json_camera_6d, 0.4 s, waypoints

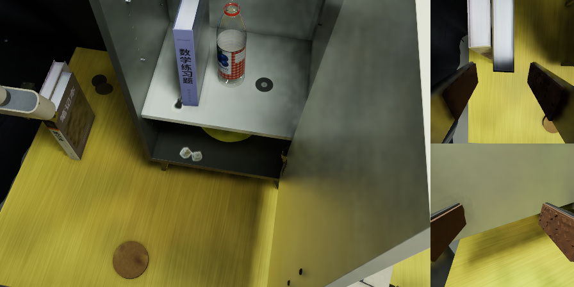R 213 255 898, -90 -36 25, 44 -70 56, 84. L -425 -70 978, 5 14 99, 99 14 -7, 58. Camera 1107, 0 -46 -89
{"right": {"position": [0.213, 0.255, 0.898], "rotation": [0.022, -0.617, -0.787, 0.437, -0.702, 0.563], "gripper": 0.084}, "left": {"position": [-0.425, -0.070, 0.978], "rotation": [0.151, -0.980, 0.130, 0.987, 0.143, -0.067], "gripper": 0.058}}

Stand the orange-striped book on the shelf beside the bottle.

{"right": {"position": [0.213, 0.255, 0.898], "rotation": [0.022, -0.617, -0.786, 0.437, -0.701, 0.563], "gripper": 0.084}, "left": {"position": [-0.424, -0.046, 1.056], "rotation": [0.152, -0.980, 0.129, 0.987, 0.144, -0.071], "gripper": 0.058}}
